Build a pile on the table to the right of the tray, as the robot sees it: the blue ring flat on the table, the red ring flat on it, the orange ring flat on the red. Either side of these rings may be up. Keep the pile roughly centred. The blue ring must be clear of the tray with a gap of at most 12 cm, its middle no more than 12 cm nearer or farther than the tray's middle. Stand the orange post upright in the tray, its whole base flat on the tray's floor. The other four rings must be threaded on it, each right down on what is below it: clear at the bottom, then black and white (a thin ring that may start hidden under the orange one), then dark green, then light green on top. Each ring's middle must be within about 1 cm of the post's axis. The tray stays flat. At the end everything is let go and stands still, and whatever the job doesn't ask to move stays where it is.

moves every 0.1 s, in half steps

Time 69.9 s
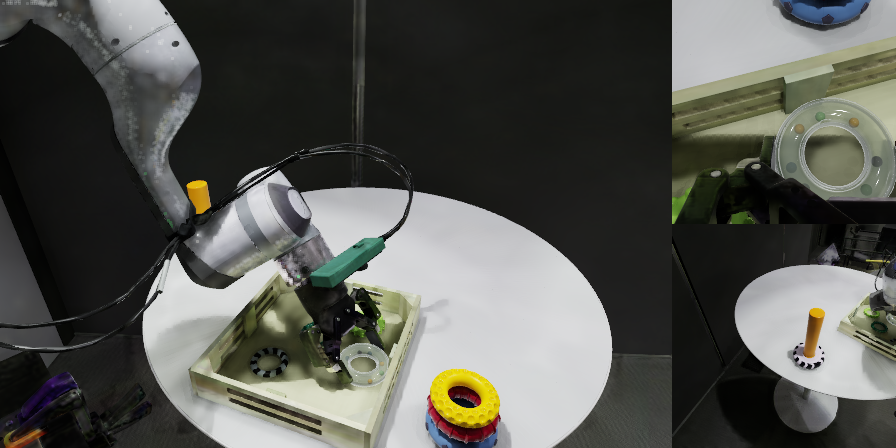C529 R512635376551576459438500422085e415496368

R497504503499496502460
R497504503499496502460
R497504501
R497504501
R497504501
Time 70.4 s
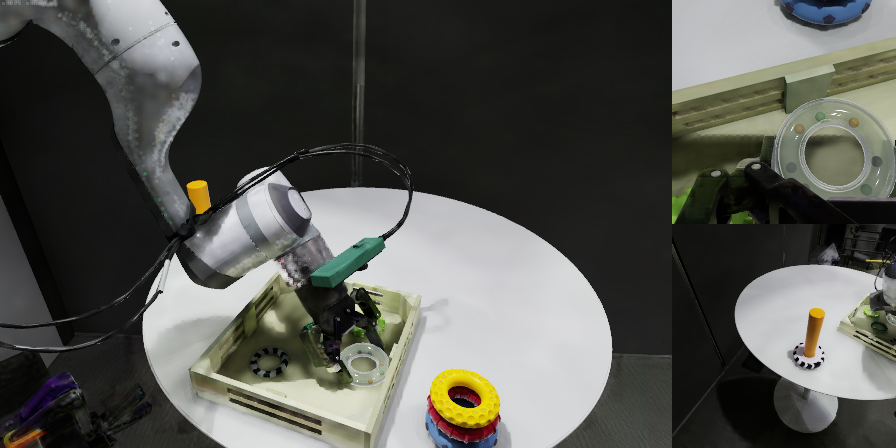C529 R512635376551576460438500421085e415495367

R497504501
R497504501
R497504501
R497504501
R497504501
R497504501
R497504501
R497504501
R497504501
R482462502
R468418501
R443386516499502502490
R421360524497504501490
R395362543497508503490
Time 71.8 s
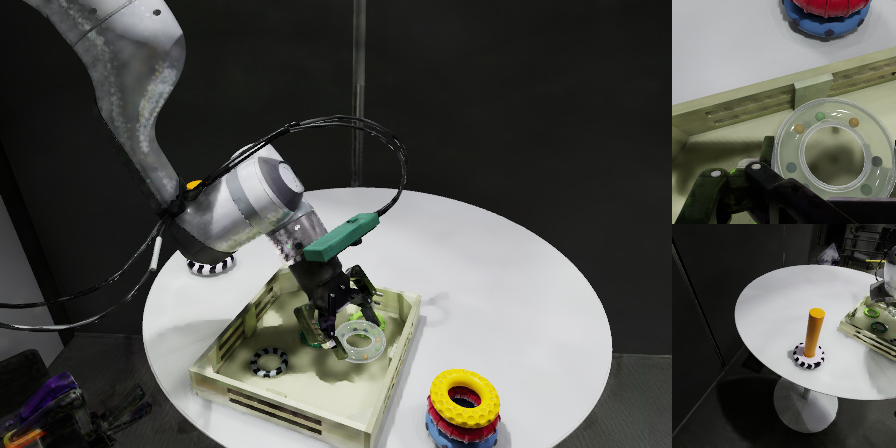C529 R509623381552576461438502422085e411488363

R406398530497506503490
R398414535496508505490
R404434529494510506490
R407438534494512506490
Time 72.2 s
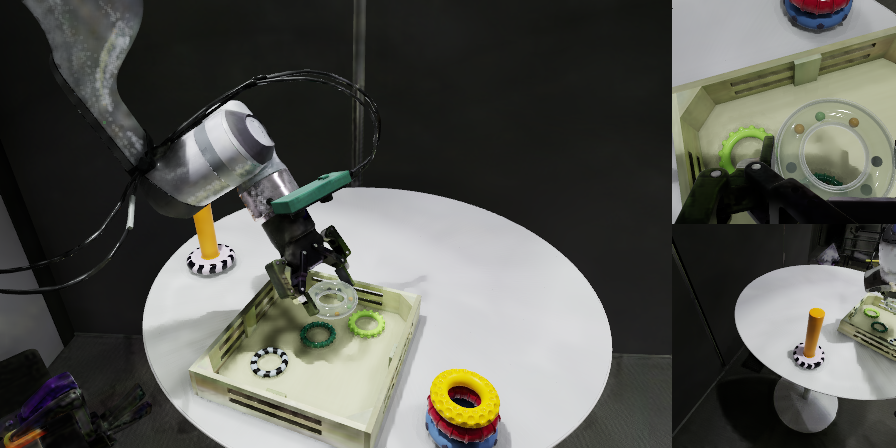C529 R498612390551576460437502423085e405479357

R409440539494510504490
R432452524494508504490
R435450525495508502490
R435450527495510502490
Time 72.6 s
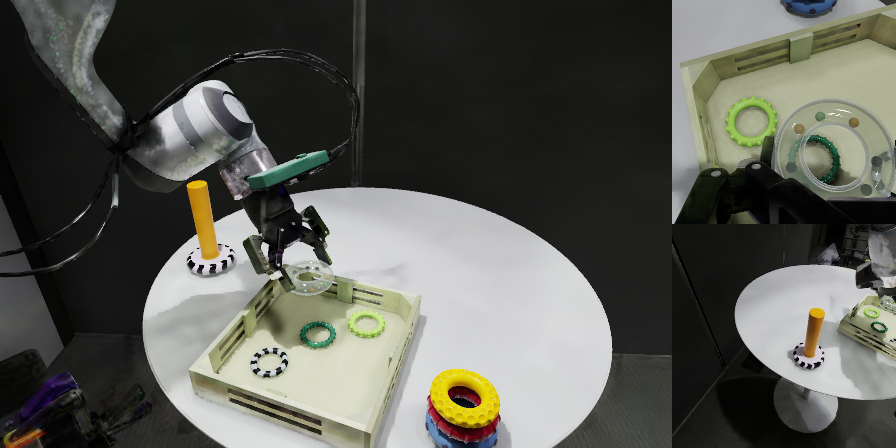C529 R489606397550576459435501424085e401476356

R427444537495512502490
R438452529495510502490
R435450532495510502490
R433450533495512502490
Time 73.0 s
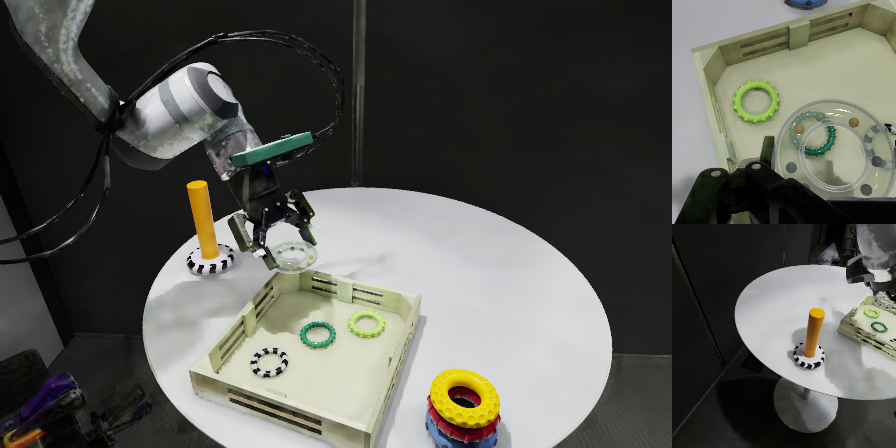C529 R482601404549576458434501425085e398475355

R426446541495512502490
R438456531497510501490
R435454532497510501490
R431452532496512501490
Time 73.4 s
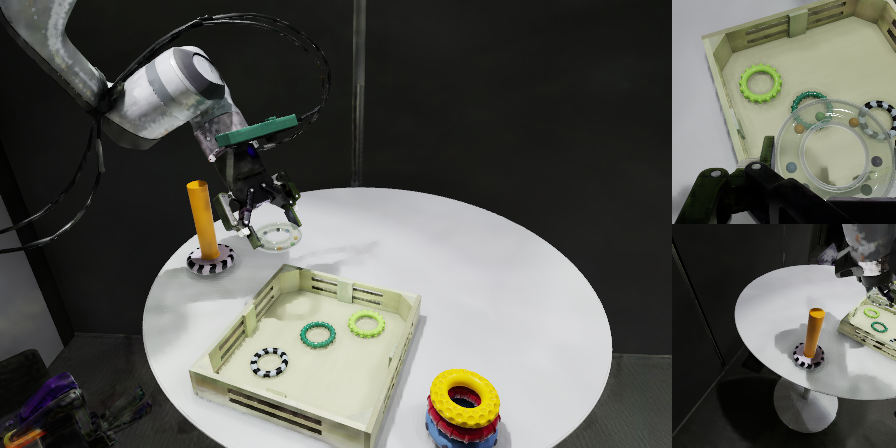C529 R475596411548577457432501426085e395475355

R424446538495514502490
R435454527495512502490
R433454533496512501490
R430456534496512501490
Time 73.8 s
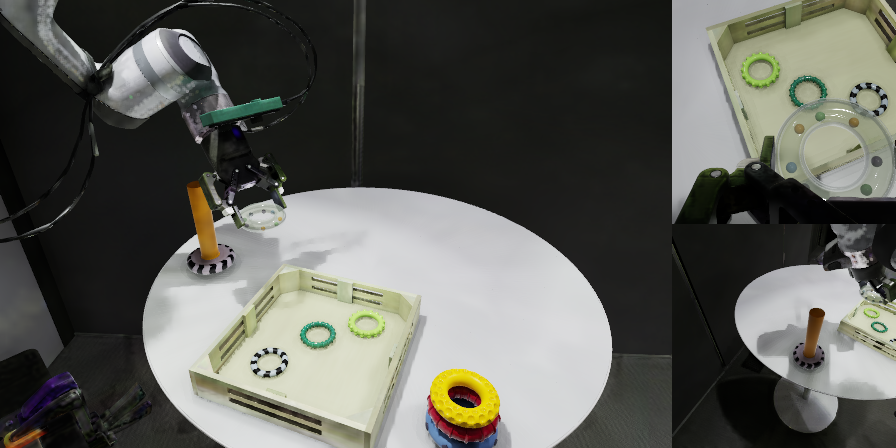C529 R468590418547577456430501428085e393475356

R423452542495512502490
R436462530495510502490
R434466536495510502490
R433468539494512500490
